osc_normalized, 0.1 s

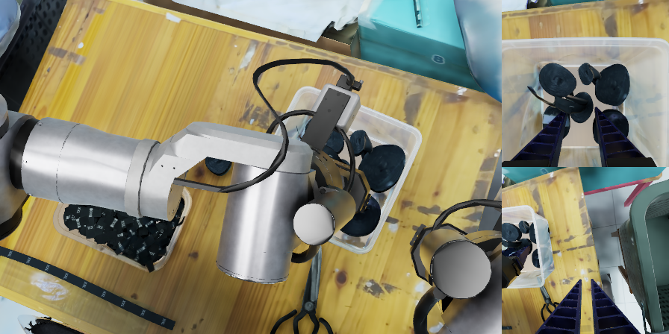R 299 -199 129, 27 8 -96, -18 -98 -13, 15. L 369 -25 30, 39 -4 -92, -10 -100 0, 42. Camera 198 -147 854, 17 26 -95, 35 -92 -19

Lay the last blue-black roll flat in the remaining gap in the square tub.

[0.000, 0.000, 0.000, 0.000, 0.000, 0.000, 0.72, 0.002, -0.001, 0.014, -0.002, -0.003, -0.004, 0.03]
